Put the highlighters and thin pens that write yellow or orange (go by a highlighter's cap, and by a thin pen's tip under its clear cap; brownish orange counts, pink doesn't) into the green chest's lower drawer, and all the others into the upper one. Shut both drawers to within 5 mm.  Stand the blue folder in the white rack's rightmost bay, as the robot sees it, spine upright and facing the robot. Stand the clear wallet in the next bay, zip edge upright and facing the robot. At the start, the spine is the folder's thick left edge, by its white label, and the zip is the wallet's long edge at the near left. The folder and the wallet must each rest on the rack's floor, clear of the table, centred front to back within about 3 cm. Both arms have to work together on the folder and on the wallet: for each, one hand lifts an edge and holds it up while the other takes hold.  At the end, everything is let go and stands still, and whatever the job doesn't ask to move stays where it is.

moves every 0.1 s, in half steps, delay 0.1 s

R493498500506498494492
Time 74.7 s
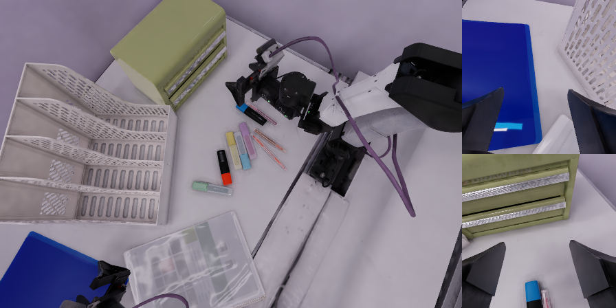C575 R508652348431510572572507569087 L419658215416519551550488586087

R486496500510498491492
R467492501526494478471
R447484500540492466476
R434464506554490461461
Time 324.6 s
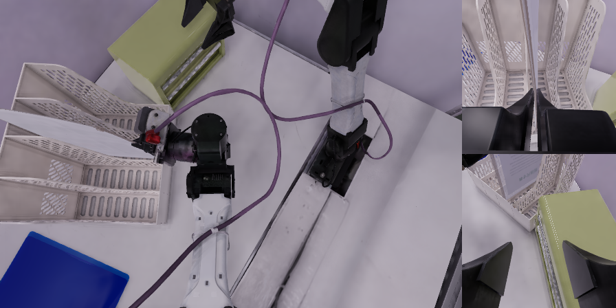C575 R483618350425527439435489575068 L452624289401503516516493598003

L505550487496494498498
L505546487
L504542485
L504536485
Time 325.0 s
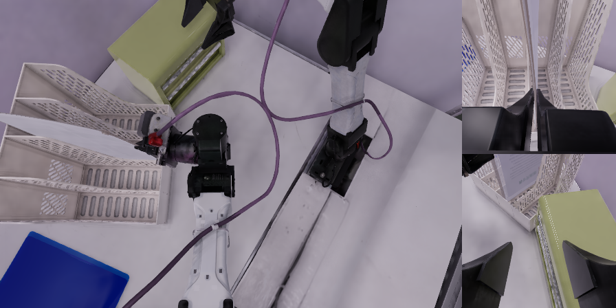C575 R483618350425527439435489575068 L452628289401503515515493599003

L504532485
L504528488
L504526488
L505526489
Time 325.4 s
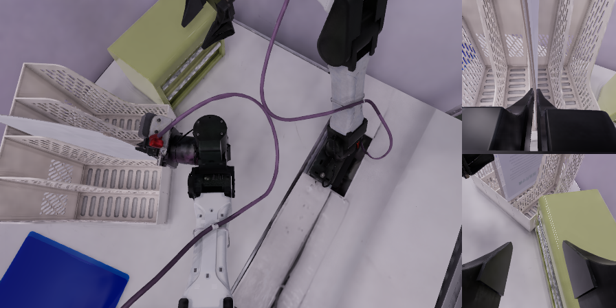C575 R483618350425527439435489575068 L452629288401504515515493599003

L505524489
L505524489
L504524488
L505522489
L505522489
L505522489
L504522488
L504522488
L504520488
L503518491
L503516491
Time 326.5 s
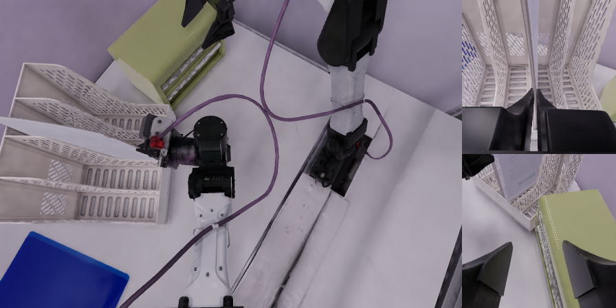C575 R483618350425527439435489575068 L452630288401504514514494599003

L503516491
L503516491
L503516491
L502516492
L502514492
L500512493
L501510494
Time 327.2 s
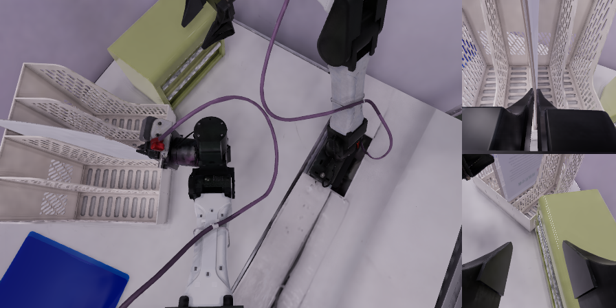C575 R483618350425527439435489575068 L452630288401504514513493599003

L501510494
L501510494
L499510496
L499510496496500501524
L499510496496500501524
L502508496496500501520
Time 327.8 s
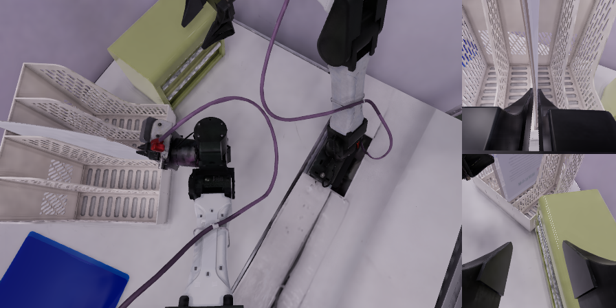C575 R483618350425527439435489575068 L452631287401504513513493599015

L503504501
hold
hold
hold
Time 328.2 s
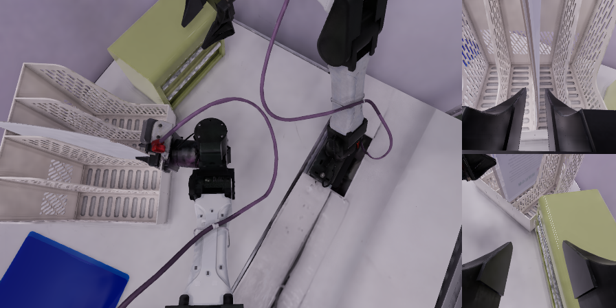C575 R483618350425527439435489575068 L452632287401504512512493599026

L510500500498506501500
L522498500498510501500
L550494495500522500500
L577482496502532499500
L565468475515530497500
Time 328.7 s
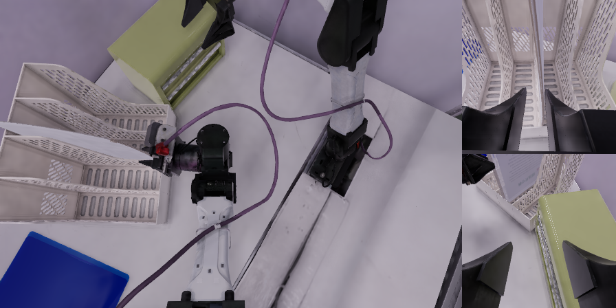C575 R483618350425527439435489575068 L454636285401504515515498599026

L539450454529522497500
L487448420545506496500
L456456402553496496500
L435464389557488495500
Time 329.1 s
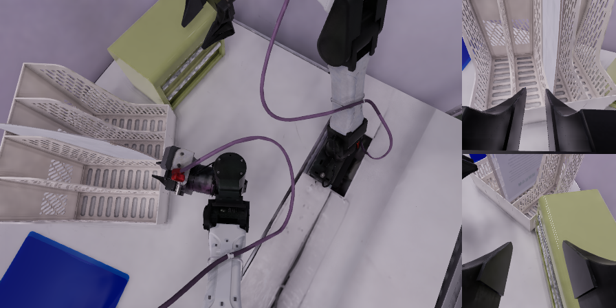C575 R483618350425527439435489575068 L460636275403504523523494597026

L424466387562484495500
L427464388566486494500
L431466390566486494500
L432470392564488495500
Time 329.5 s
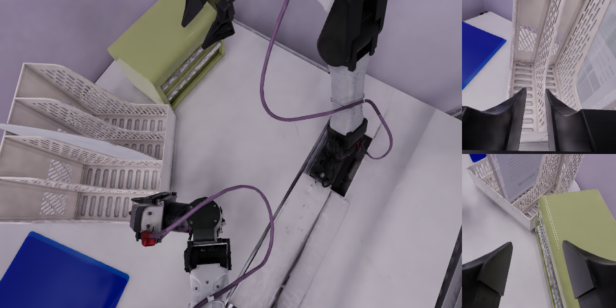C575 R483618350425527439435489575068 L448636254401502512511474596026

L430478393563488496500
L430486393560490496500
L431492394558490497500
L434494395555492496500
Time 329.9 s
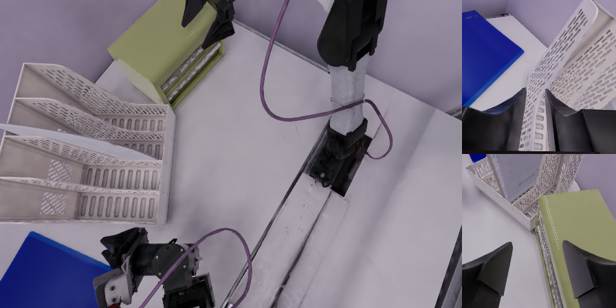C575 R483618350425527439435489575068 L435634232400502498497450586026

L435500397553494496500
L442510399550494495500
L448516402550496495500
L461530406550496492505
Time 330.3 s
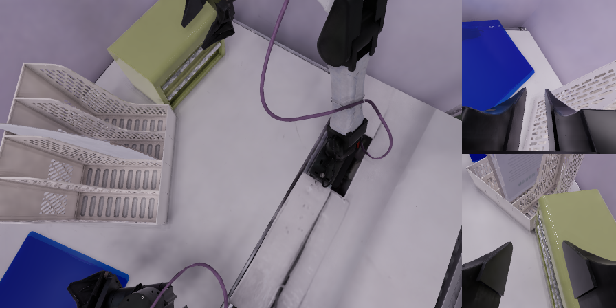C575 R483618350425527439435489575068 L424634211401505486487430570026

L469538405551494490505
L482548406556490486500
L491558407560488481500
L503572408563486479500
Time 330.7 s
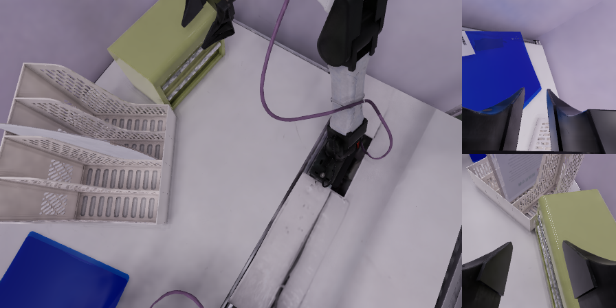C575 R483618350425527439435489575068 L418640191404513475476417550030

L512584407564484476500
L521592409564484476500
L522592411566482477500
L521586416566484480500
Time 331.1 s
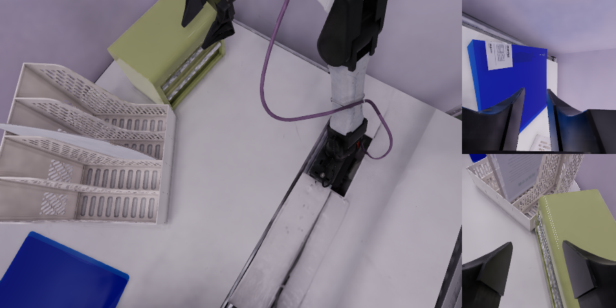C575 R483618350425527439435489575068 L420652170412532464460411520030

L518580423565484482500
L508568451554492487500
L498554479544500494500
L488526508529508504500
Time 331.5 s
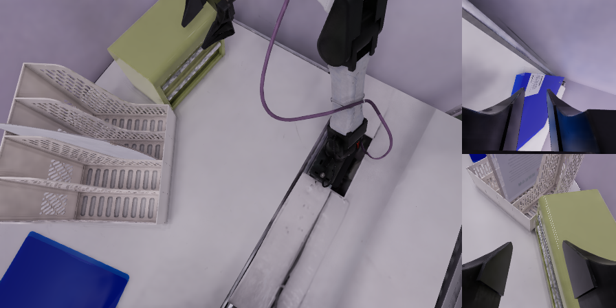C575 R483618350425527439435489575068 L425667152425553461447416487030

L479500519518510512500
L475484517510508518500
L475480512506506515500
L478486510505506514500
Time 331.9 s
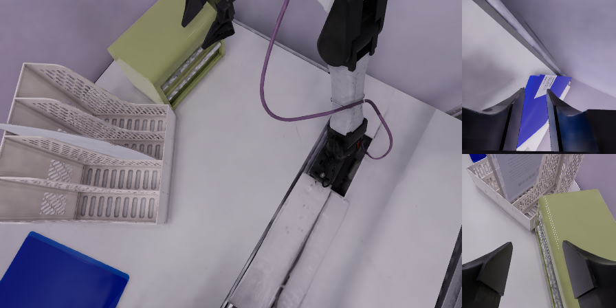C575 R483618350425527439435489575068 L424672154426558467445419481030

L478488510503504515500
L480486509503504515500
L480484509502504513500
L481476508502504513500
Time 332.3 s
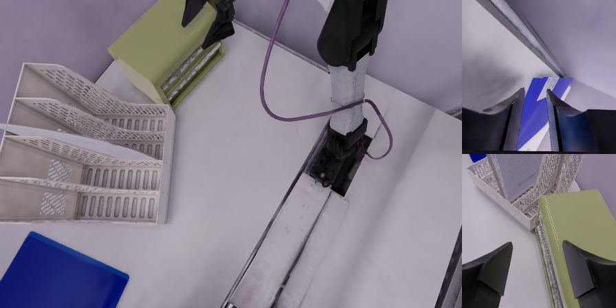C575 R483618350425527439435489575068 L424674154426559468445419480030

L481474508502504513500
L483476507502504513500
L483476507502504513500
L484476508502504513500
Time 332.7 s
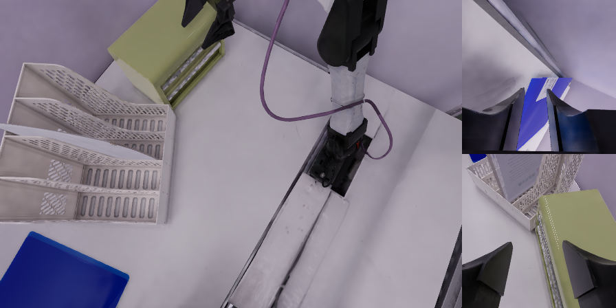C575 R483618350425527439435489575068 L423674154425558467446418480030

L486478507502504511500
L487480509502504511500
L487480509502504511500
L488480508502504511500
L488480508502504511500
L488480508502504511500
L487480509502504511500
L487480509502504511500
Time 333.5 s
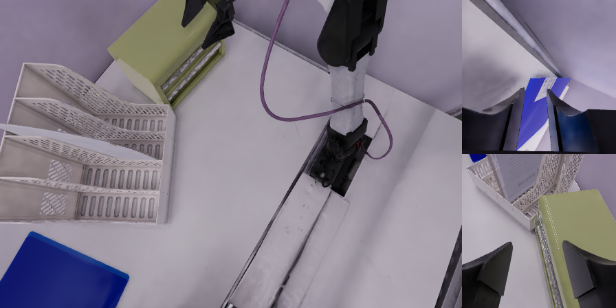C575 R483618350425527439435489575068 L423673154425557467446418480030

L488482508501504509500
L491484508503504508500
L491486508502504506500
L491486508502504506500
L491486508502504506500
L491486508502504506500
L491486508502504506500
L492486506502504506500
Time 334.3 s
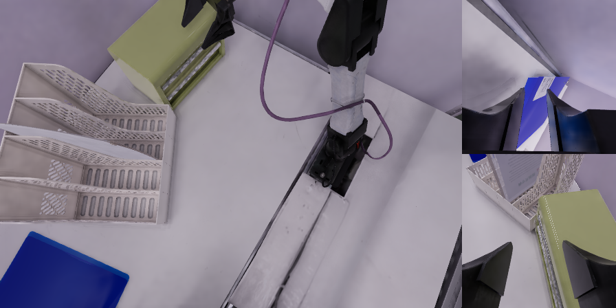C575 R483618350425527439435489575068 L422673154424556468447417480030

L492486506500502507500
L492488503500502507500
L494490502
L496492501
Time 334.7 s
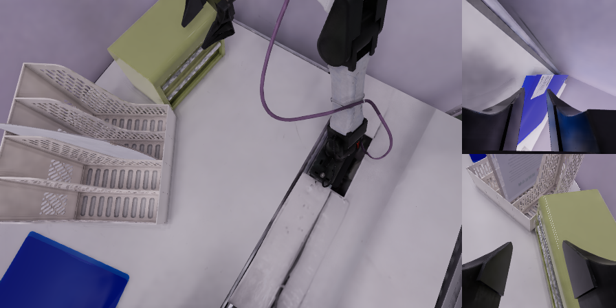C575 R483618350425527439435489575068 L422672154423555469448417480030

L498496501
hold
hold
L497502502
L493508504
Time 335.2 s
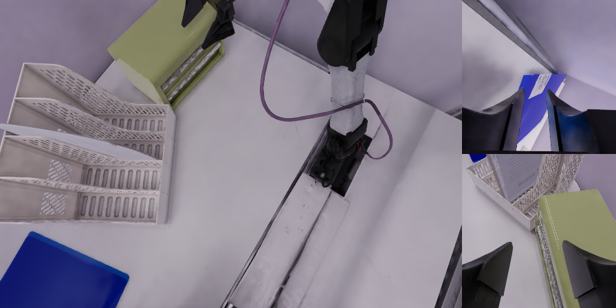C575 R483618350425527439435489575068 L421671154422554469449416480030

L493512504
L495518503
L497516499
L499514498
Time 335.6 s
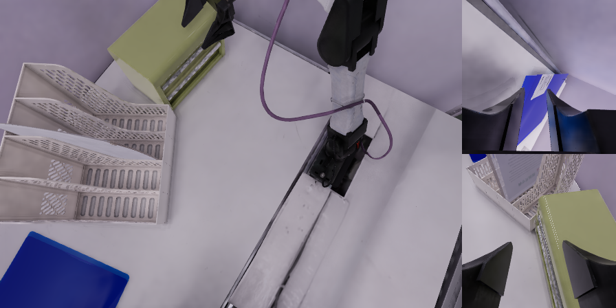C575 R483618350425527439435489575068 L421673155422555470449416480030

L499512498
L496508498
L496508498
L496510498
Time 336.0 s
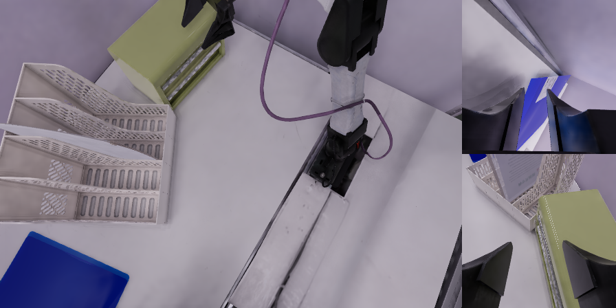C575 R483618350425527439435489575068 L421676155422555470449416480030

L499510498
L499508498
L499508498
L499510498
